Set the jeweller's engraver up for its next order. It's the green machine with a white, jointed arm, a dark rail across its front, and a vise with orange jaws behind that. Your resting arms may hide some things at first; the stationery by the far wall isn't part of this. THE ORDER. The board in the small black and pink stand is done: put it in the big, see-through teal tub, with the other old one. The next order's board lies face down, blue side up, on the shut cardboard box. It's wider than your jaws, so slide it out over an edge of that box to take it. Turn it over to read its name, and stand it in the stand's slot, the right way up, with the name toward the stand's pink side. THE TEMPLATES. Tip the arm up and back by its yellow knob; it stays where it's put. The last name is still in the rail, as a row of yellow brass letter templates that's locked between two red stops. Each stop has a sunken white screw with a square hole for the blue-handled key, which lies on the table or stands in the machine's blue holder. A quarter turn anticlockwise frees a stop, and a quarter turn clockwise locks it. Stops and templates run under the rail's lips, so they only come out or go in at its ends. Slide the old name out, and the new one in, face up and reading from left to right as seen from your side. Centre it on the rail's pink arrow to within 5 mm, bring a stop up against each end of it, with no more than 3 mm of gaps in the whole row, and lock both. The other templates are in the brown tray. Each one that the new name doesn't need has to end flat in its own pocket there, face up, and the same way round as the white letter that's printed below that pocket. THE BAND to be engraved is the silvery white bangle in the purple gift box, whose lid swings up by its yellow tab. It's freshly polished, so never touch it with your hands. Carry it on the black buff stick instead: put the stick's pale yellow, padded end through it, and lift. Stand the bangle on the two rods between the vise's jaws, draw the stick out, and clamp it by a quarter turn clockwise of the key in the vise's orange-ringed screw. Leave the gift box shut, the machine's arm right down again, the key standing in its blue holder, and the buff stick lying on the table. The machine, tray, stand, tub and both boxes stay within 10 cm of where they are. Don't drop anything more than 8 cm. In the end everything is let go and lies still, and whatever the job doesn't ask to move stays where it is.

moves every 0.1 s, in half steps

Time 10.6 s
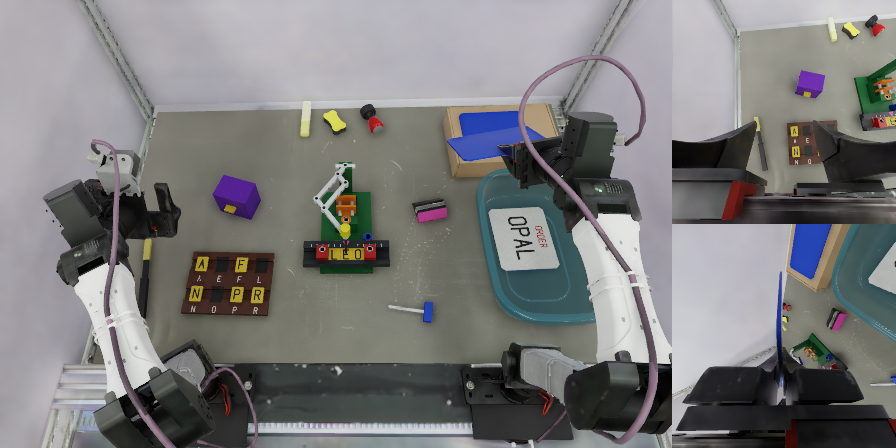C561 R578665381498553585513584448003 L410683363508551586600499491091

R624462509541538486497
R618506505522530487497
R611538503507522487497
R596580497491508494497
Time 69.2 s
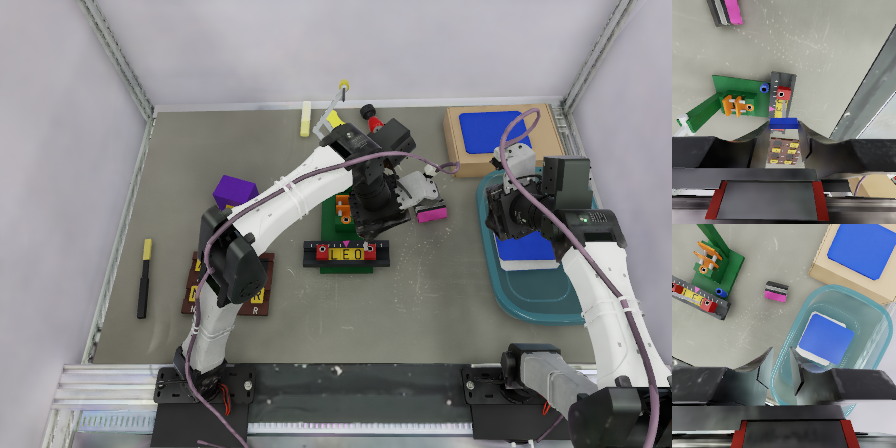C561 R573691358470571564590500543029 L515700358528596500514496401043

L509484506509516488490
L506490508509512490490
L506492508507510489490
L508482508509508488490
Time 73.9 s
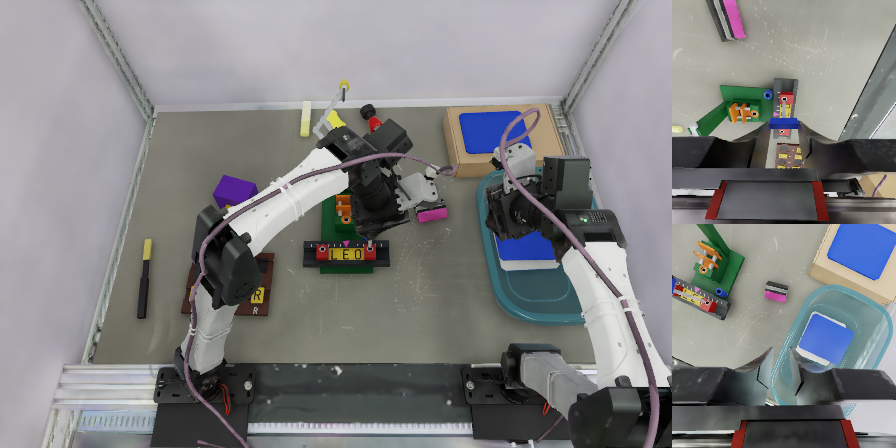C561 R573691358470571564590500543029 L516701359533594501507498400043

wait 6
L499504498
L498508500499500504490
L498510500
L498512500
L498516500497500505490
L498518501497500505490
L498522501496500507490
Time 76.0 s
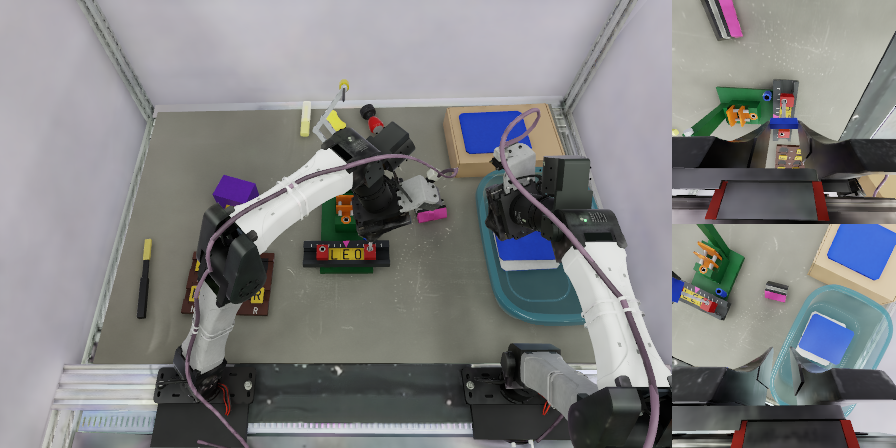C561 R573691358470571564590500543029 L517704359531595499507497400043

L498512501
L498510501
L498506500
hold
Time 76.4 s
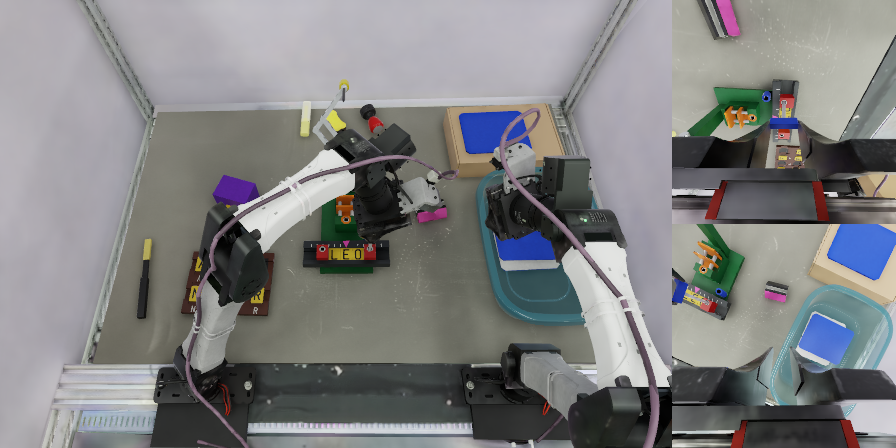C561 R573691358470571564590500543029 L517706359530595498507496400043

L496498499
L496498501
L496498501
L496498499
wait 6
L496500499502500499490
L496504499505500495490
L495508497508500494490
L497508497506502493490
L502510500506502493490
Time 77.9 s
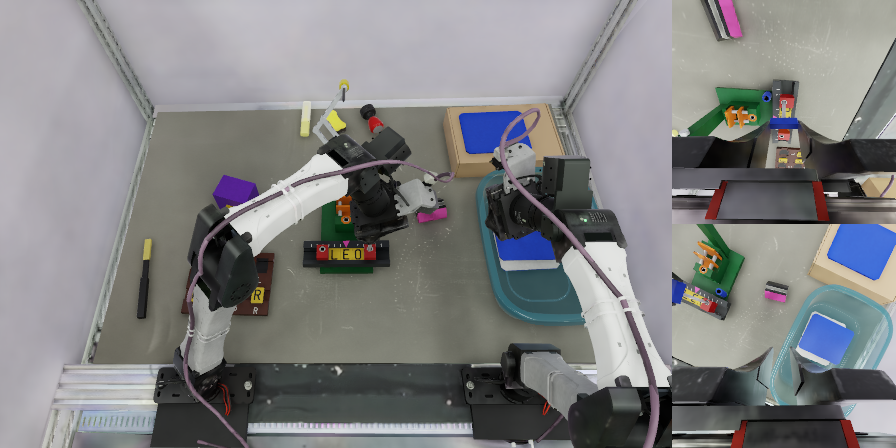C561 R573691358470571564590500543029 L516705359533594501507499400043

L501510502
L500510500
L501510502500498500490
L501510502500496502490
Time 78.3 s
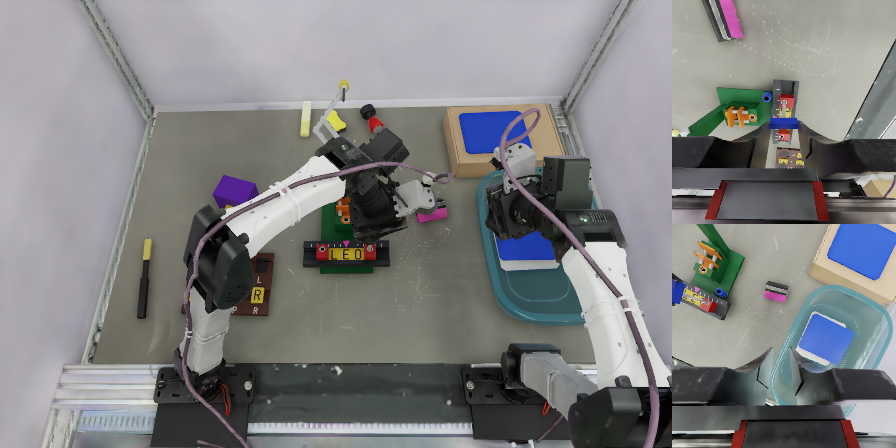C561 R573691358470571564590500543029 L516705359534594502507499400043

L501510502500482502490
L501510502498468500490
L501510504498448500490
L500510506498432500490
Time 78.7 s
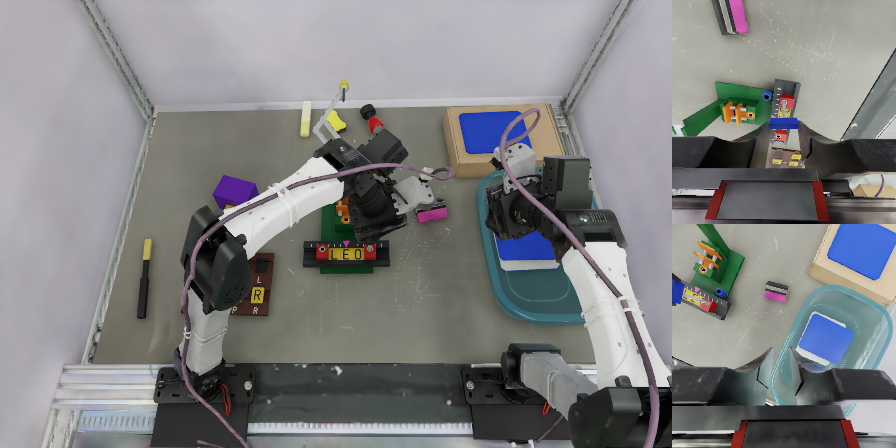C561 R573691358470571564590500543029 L516705359535594506519499402043

L500510506498420501490
L500510506498414501490
L499510506498410501490
L498510508498410501490
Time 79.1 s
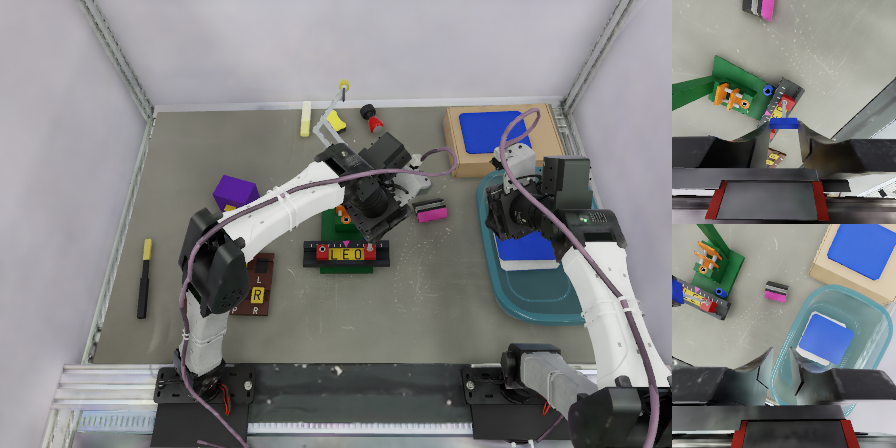C561 R573691358470571564590500543029 L516705359530594517553499415043

L496510507498408500490
L496510507498408500490
L495510505498406500490
L495510505498406501490
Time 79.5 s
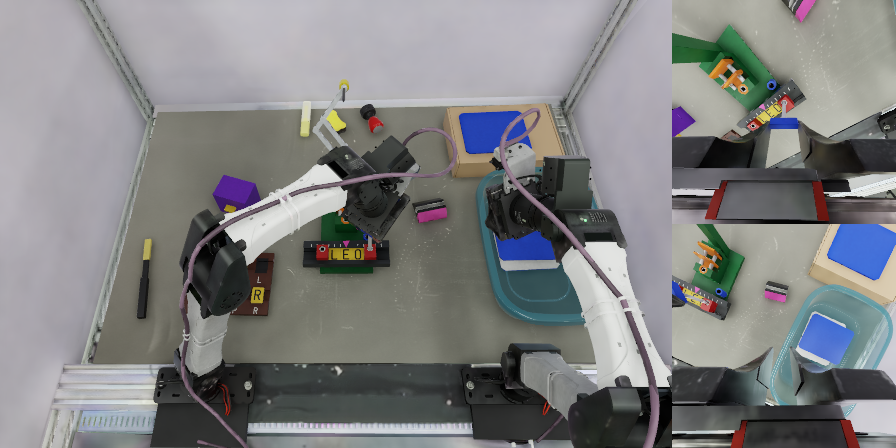C561 R573691358470571564590500543029 L515705360521594527581498442043

L495510505498406501490
L495510505498408501490
L497510503497410503490
L495510503497412503490
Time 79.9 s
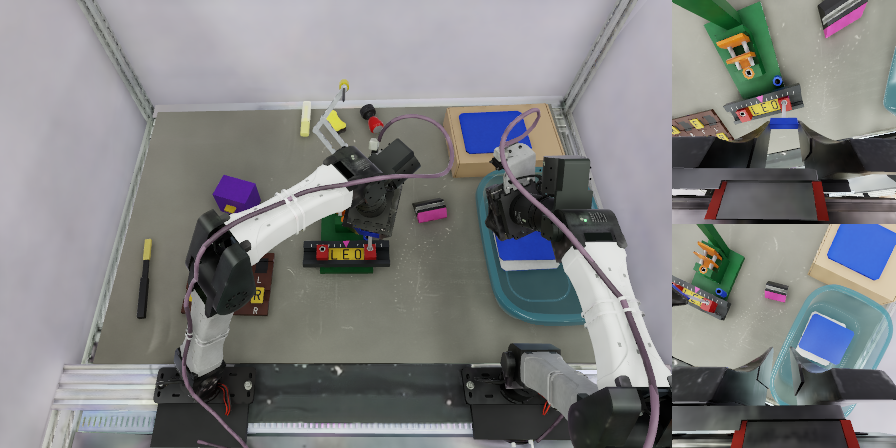C561 R573691358470571564590500543029 L515705360510594532598497478043

L495510503497422503490
L496510501499432504490
L498510501499450504490
L500510502501466504490
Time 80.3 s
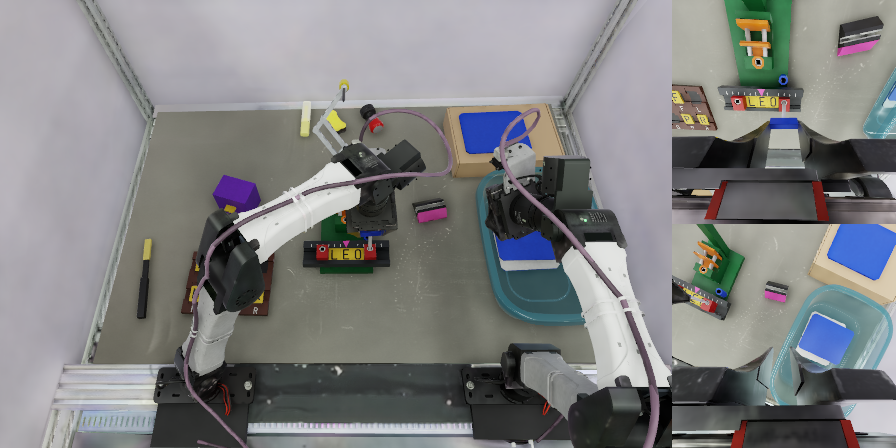C561 R573691358470571564590500543029 L514705360501595533600497506043

L501510502501478502490
L501510504501486502490
L503510505501490504490
L503510505501492504490
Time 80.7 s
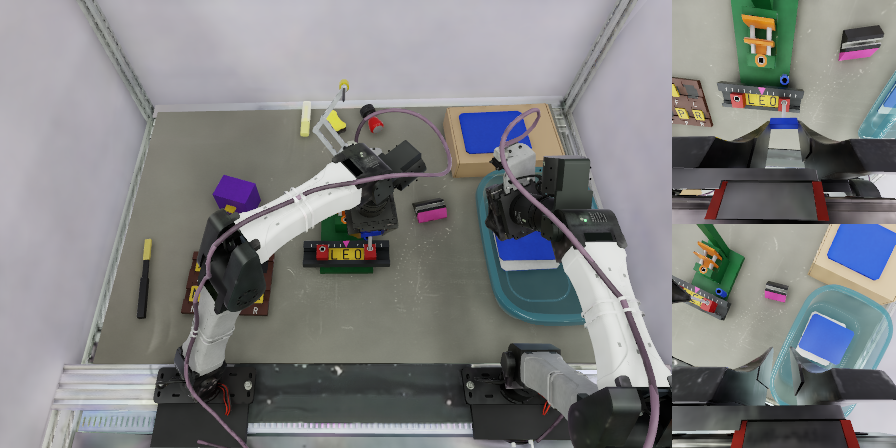C561 R573691358470571564590500543029 L514705360499594533599497512043

L503508505501494504490
L501508504
L500508502
L500508502
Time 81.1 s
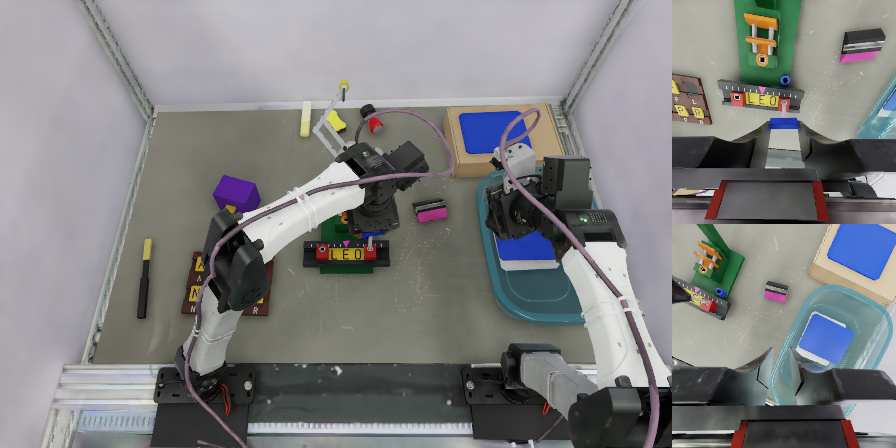C561 R573691358470571564590500543029 L514705360497594533599498514043

L500508502
L499508504
L500508502
L498508501
L498508501
L498508501500504502490
L500508502500508502490
L500508502500522502490
L500508502500534502490
L500500502500538502490
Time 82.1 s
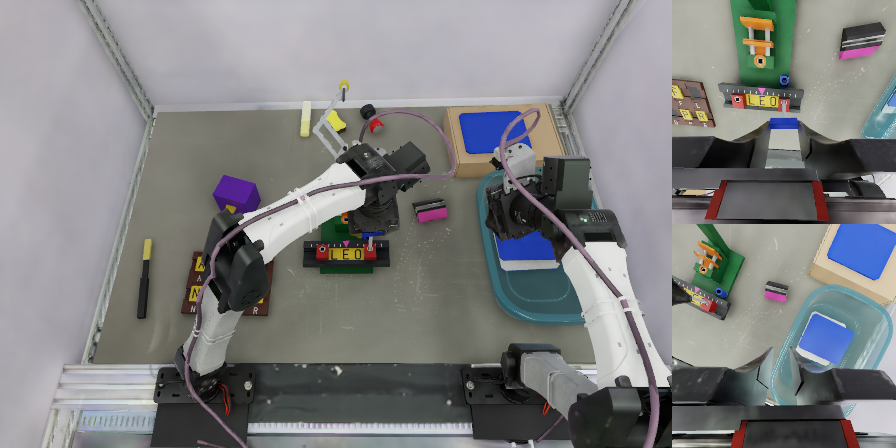C561 R573691358470571564590500543029 L515705360498594534600500507043

L502494499498538500490
L500478498498528500490
L499462498499520498490
L499450498499512498490
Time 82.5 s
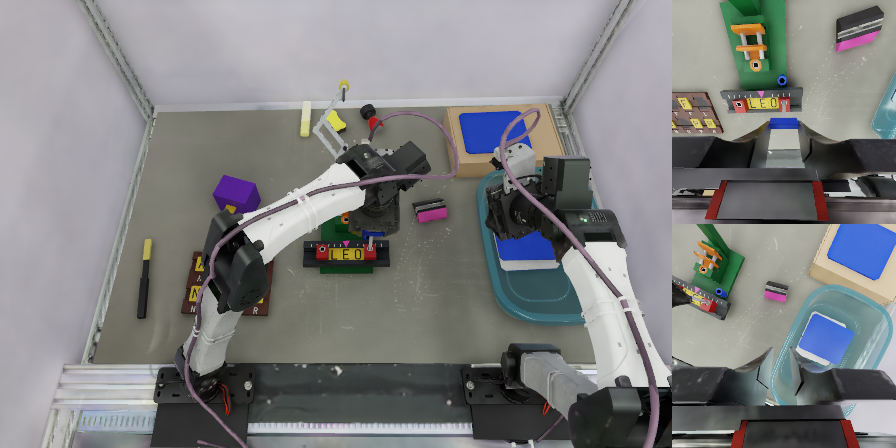C561 R573691358470571564590500543029 L515705360500594533600501496043

L498438500499508496490
L499436498500506494490
L495440495500506492490
L493450494500506492490
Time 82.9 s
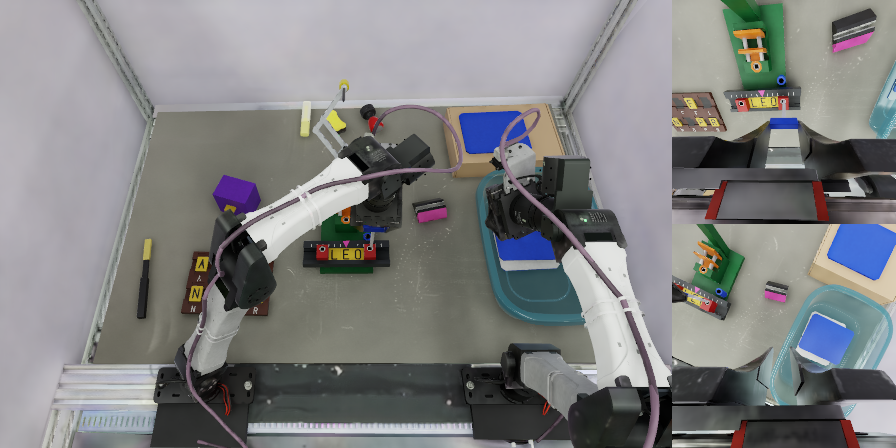C561 R573691358470571564590500543029 L516702361500594533600502495043

L493460494500506492490
L497458497500506492490
L498456500502506490490
L498448510502508490490
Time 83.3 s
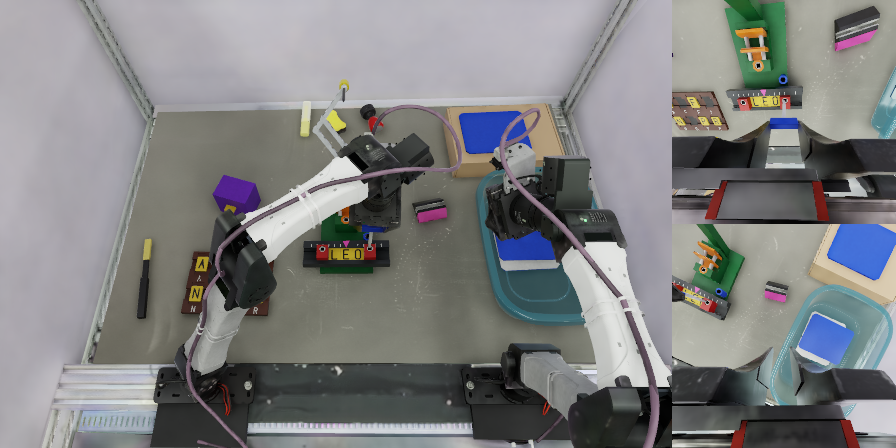C561 R573691358470571564590500543029 L515702361499595533600503494043

L498444518502510490490
L497450538502514490490
L495464552500518492490
L493488546498520493490
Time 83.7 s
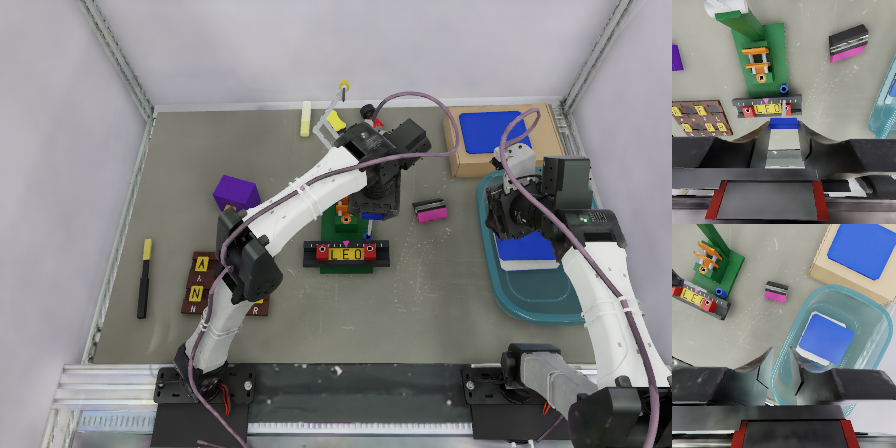C561 R573691358470571564590500543029 L515700368500594534600503492043

L497504536498520491490
L501508513498518491490
L512504503499516487490
L517492498502512484490
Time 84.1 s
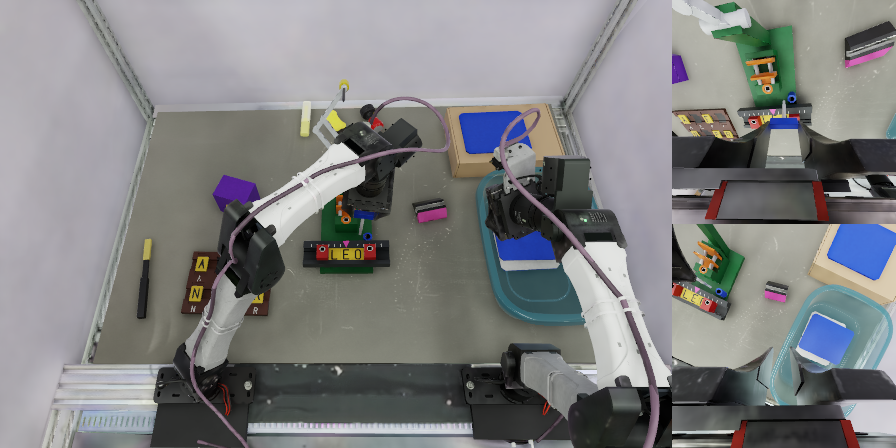C561 R573691358470571564590500543029 L512708372497595531599507488043

L521482499505510481490
L519478499505508481490
L518470501505508481490
L518458501505508479490
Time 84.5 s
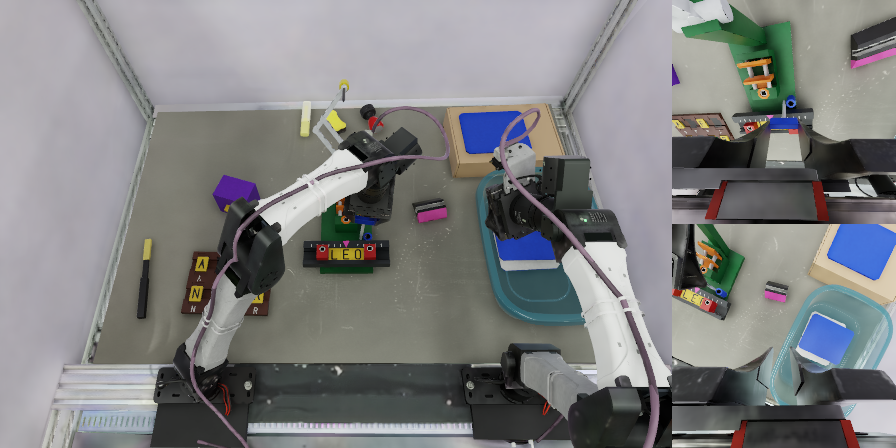C561 R573691358470571564590500543029 L512714372496595530599508487043

L517452498505508479490
L514450495505508481490
L516446496505506481490
L516440496505506479490
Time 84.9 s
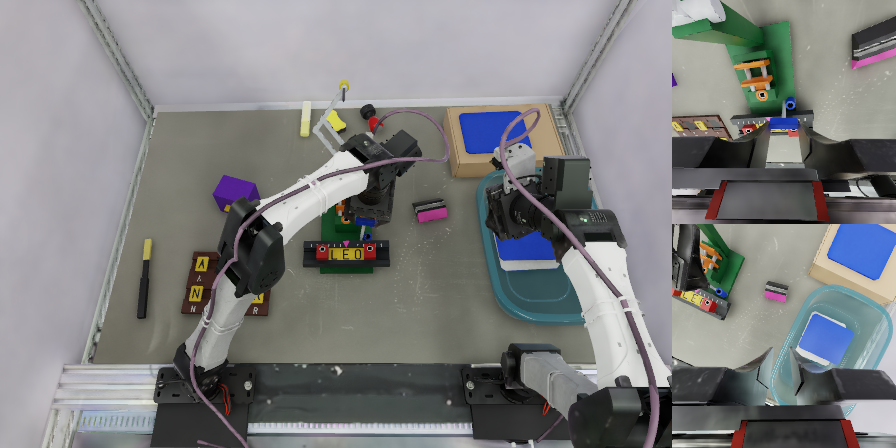C561 R573691358470571564590500543029 L512715372496595530599508487043

L516438496505506479490
L515438498505506479490
L516438496505506479490
L516438496507506479490
L515442498507504481490
L514452501506502483490
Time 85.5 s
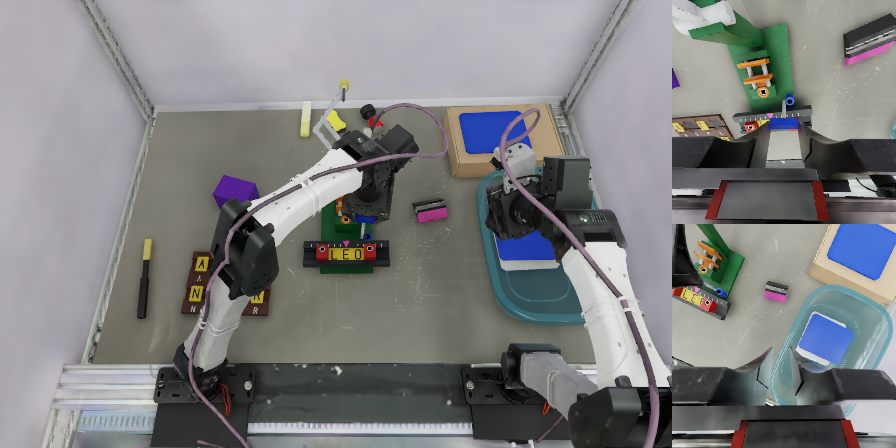C561 R573691358470571564590500543029 L513710372502595531599503484043

L514472503505502489490
L510492502
L498506501
L494510499499498506490
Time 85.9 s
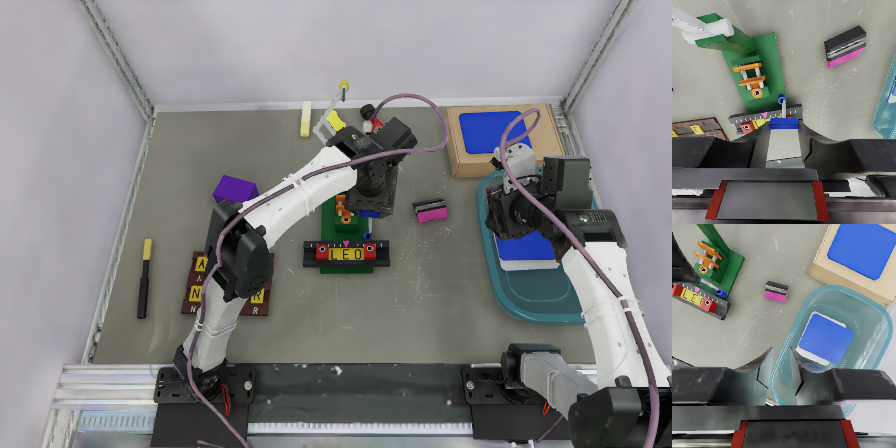C561 R573691358470571564590500543029 L515706372509594533599497484043

L492510498499498506490
L492508498499498506490
L492510498499498506490
L494508499499498506490
L494508500499498506490
L496508501
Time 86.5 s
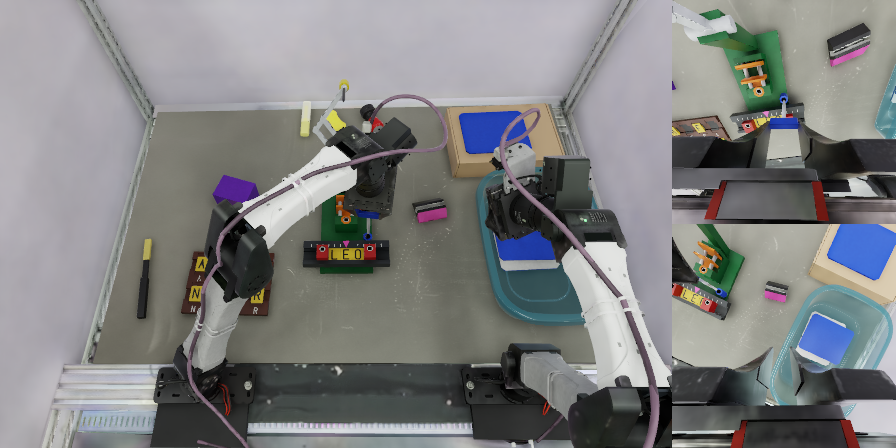C561 R573691358470571564590500543029 L514706372507594533599498484044

L500508502
L501512502
L502512500
L502506500
